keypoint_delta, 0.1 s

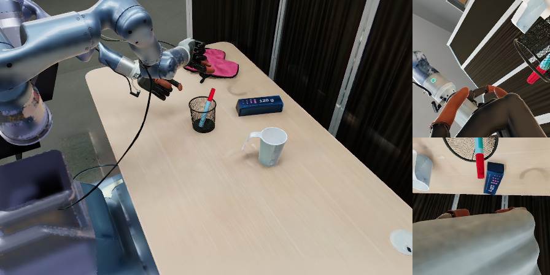R 12 597 1019, 72 69 7, -22 13 97, 41, tips -7 96 120, -18 130 143, -21 86 87, -36 86 75, -51 88 65. L -105 652 987, 75 -38 -54, 64 59 48, 36, tips 26 90 117, 47 122 137, 40 78 84, 51 81 67, 66 79 55. Camera 812, 0 66 75, 100 0 0

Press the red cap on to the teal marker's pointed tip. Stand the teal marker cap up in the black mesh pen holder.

R500502499501499492498502505i500500500 L500500500504503502496496497t500501499i500500500
